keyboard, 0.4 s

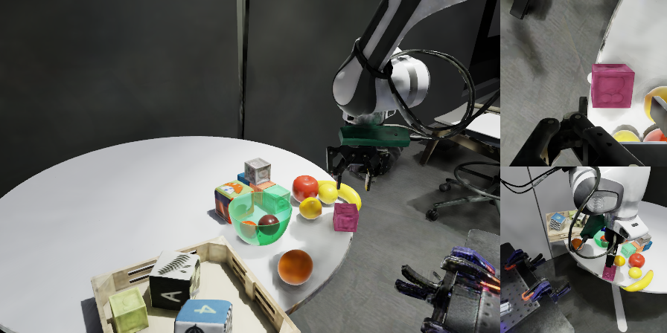R 247 445 805, 0 100 0, -100 0 9, 66. Camera 566, 0 44 90, 100 0 0

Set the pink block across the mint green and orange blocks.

> a8 f46 w12 e2 z10
